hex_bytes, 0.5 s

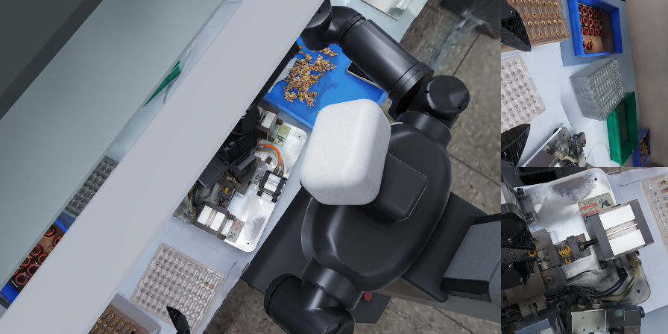R -42 1158 245, -7 98 -16, -70 7 71, 8. L -246 1039 -129, -46 58 67, 82 -1 57, 92. Camera 1288, 0 97 23, 100 0 0

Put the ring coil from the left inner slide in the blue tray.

52486C61D89490C7FFFFF800800800800800800000
